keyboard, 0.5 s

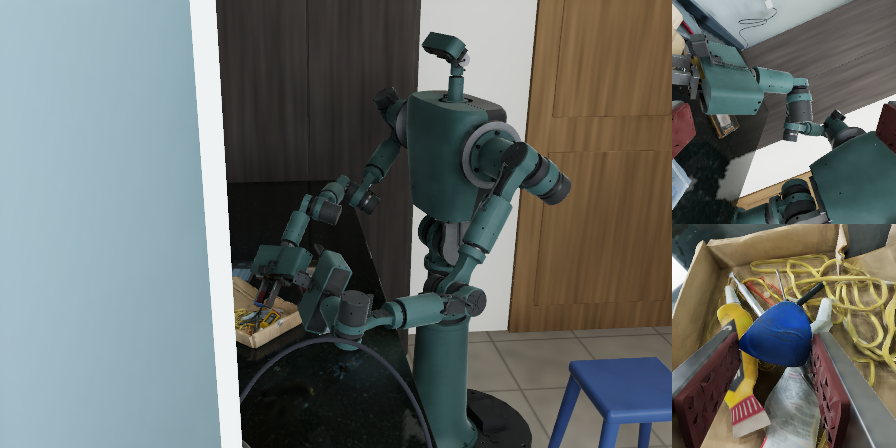R -174 780 1590, -35 68 -65, -76 20 62, 31. L -54 629 1451, -27 -10 96, 39 -92 1, 85. Camera 831, 0 34 94, 100 0 0

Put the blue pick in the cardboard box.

R> f8 s6 k1 q1 j1 z13
